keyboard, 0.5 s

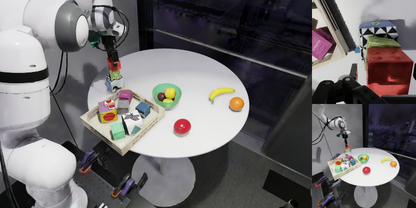R -226 600 921, 0 100 0, -46 0 89, 79. Camera 773, 0 70 71, 100 0 0

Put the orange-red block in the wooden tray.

> x40
